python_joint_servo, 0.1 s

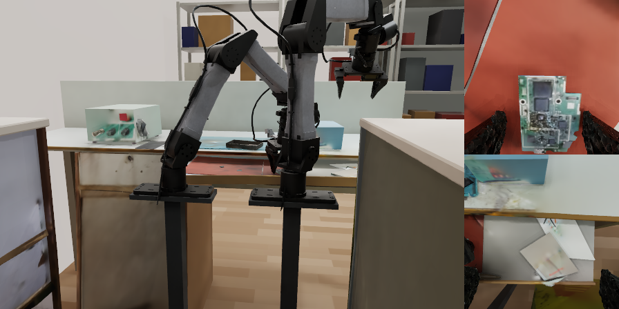R joints -45 88 94 -76 -21 -43, 275 -340 255, 48 2 -88, 2 -100 -2, 94. L joints -50 119 82 -52 -10 -79, 269 -127 16, 14 10 -98, 48 -88 -2, 61. Camera -828 -113 300, 97 13 -21, 14 -99 0
right.servo_j([-0.793, 1.535, 1.634, -1.318, -0.365, -0.749])
right.gripper.move(0.094)
left.servo_j([-0.880, 2.083, 1.440, -0.910, -0.182, -1.381])
left.gripper.move(0.061)

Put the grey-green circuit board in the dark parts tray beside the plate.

left.servo_j([-0.874, 2.085, 1.428, -0.882, -0.174, -1.375])
left.gripper.move(0.056)
